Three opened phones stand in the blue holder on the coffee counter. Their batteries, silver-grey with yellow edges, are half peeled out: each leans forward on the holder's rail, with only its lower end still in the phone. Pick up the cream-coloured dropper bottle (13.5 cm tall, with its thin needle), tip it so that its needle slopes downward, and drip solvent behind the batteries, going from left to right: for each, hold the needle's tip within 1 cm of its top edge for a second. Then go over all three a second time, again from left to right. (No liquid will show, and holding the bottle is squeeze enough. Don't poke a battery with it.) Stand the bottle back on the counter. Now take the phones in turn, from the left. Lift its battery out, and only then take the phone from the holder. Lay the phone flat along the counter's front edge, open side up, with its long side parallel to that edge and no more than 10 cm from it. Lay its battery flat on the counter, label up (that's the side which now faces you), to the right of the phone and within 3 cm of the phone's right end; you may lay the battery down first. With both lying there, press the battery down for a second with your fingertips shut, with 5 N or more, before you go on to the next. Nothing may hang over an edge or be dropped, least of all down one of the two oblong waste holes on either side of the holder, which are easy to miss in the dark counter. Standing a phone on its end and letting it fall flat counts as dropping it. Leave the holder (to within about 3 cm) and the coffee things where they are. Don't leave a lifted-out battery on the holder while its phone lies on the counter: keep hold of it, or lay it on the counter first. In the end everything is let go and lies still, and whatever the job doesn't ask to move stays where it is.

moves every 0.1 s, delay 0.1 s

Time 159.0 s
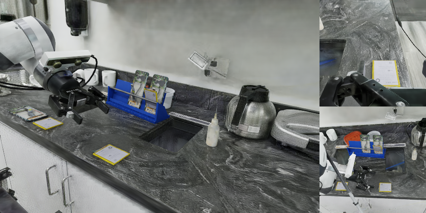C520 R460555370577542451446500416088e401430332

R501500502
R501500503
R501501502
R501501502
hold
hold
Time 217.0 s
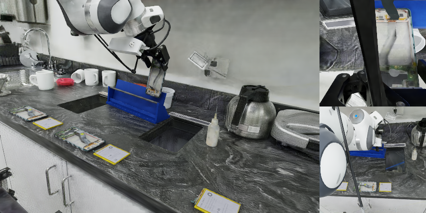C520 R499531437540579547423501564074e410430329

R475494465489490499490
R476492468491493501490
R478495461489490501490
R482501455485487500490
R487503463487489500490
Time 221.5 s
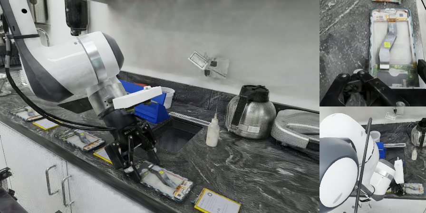C520 R497578346553577465447499415074e417431327

R507499500
R505499501
R502500501
hold
hold
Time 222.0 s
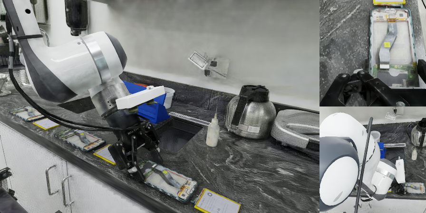C520 R499578346554577465446500416074e417431328

R499500500500500500514
R499499500500500500513
R500499500500500500513
R500499500500500500509
R499498499
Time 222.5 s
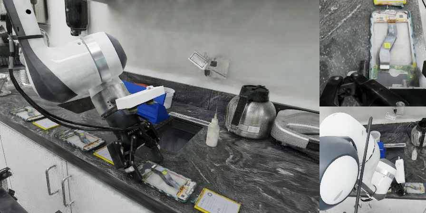C520 R499578346554577465446500416087e417431327

R499497499
R499474499
R499451499
R498453499
R492465499
R486482495500501503500
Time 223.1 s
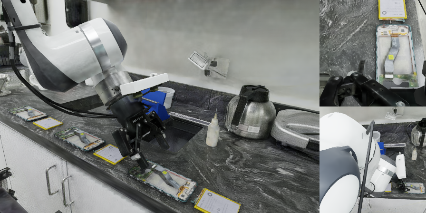C520 R503569347557575466447501415087e415429320

R485494493499501504500
R486499493498501504500
R488500494498501503500
R491499496
R494498499
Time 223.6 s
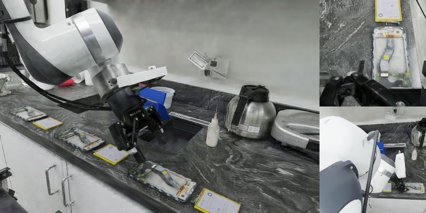C520 R500566346555576465446500416087e413428313

R497498500
R499499501
hold
hold
hold
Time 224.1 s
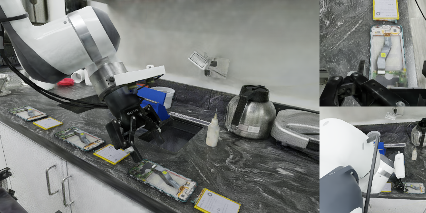C520 R499566346554576465446500416087e412428311

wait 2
R514501492503500505460
R526501484507500511460
R533501482509500513460
R542499479510500514460
R545500479511499514460
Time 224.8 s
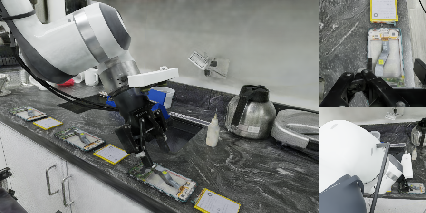C520 R503566341545583469445498416061e413428309

R543501482509498513460
R546502480509498512460
R545503481507498511462
R540503485505498507472
R539503485503497505481
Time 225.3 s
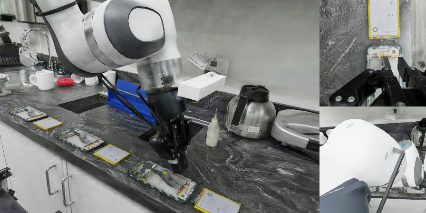C520 R514566334526595482444500417014e417429312

R542504482504498507490
R548504478506498510500
R547504477505498511500
R539517481505498512500
R529528487504498512500
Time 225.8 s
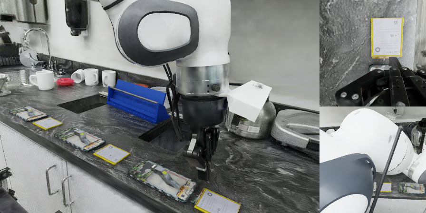C520 R525565328513599494445502416000e423432320

R522535492504499512500
R518533493502499510500
R516528494500499506500
R513525495498500503500e526516506
R511521495e521512501
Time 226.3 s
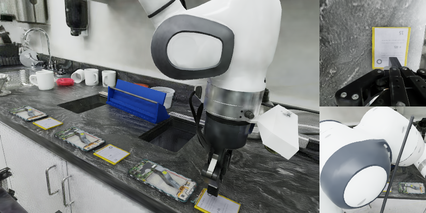C520 R529573326501600501446502416000e433437326

R509518495
R508517491
R507517491497500499500
R507516491497500499500
R506517491497500499500
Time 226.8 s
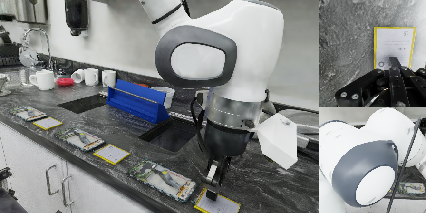C520 R529576327499600503446502416000e436438325

R506518491497500499500e514507495
R505520490497500498500e514507494
R505518489497501498500
R504516489496501499500
R503515489496501499500
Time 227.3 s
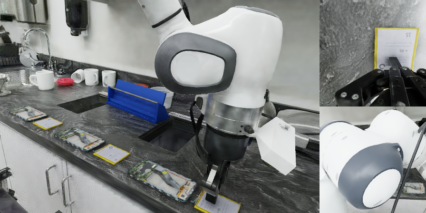C520 R529578327499600503447502415000e438439324

R503515490496501499500
R503515490496501499500
R503515490496501499500
R503515490496501499500
R503515490496501499500
R503515490496501499500
R503515490496501499500
R503515490496501499500
R503515490496501499500
R503515490496501499500
R503515490496501499500
R503515490496501499500
R503515490496501499500
R503515490496501499500
R503515490496501499500
R503515490496501499500
R503515490496501499500
R503515490496501499500
R503515490496501499500
R503515490496501499500
R503515490496501499500
R503515490496501499500
R503515490496501499500
R503490490496501499500
R503466490496501499500
R502442490496502499540
R501425492497502500540
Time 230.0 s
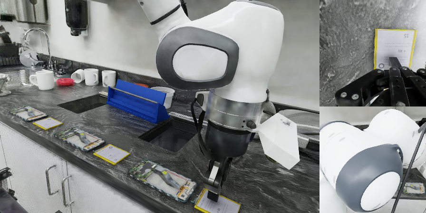C520 R530574326500600502448501415001e436438322

R499442493498503500540
R498466493498503500540
R498491492497503500540
R499505491495502500540
R500510492495502500540
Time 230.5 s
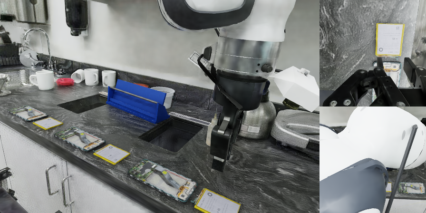C520 R530555326500600504448504415042e426432316

R500509492495502500540
R502507493496502500532
R504505495497502499523
R505504497498501499514
R505502499499500499505
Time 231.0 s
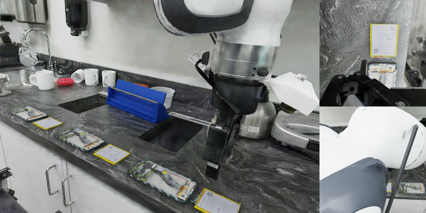C520 R529557325499600500446500416085e426432316

R504501500
R503499500
R503499500
R502498500
R502499500
hold
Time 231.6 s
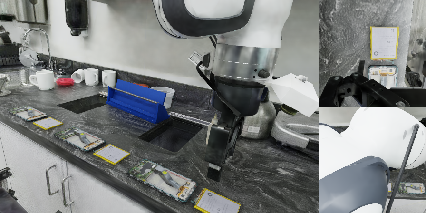C520 R530557324500600499446500416088e427432317

hold
hold
hold
hold
hold
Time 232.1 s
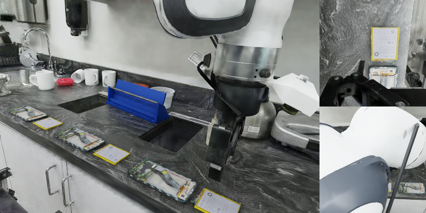C520 R530557324500600499446499416088e427432317

hold
hold
hold
hold
hold
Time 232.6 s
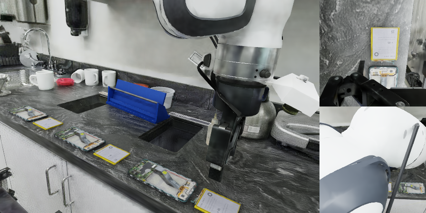C520 R530557324500600499446499416088e427432317

hold
hold
hold
hold
hold
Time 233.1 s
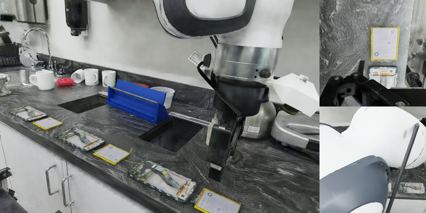C520 R530557324500600499446499416088e427432317

done
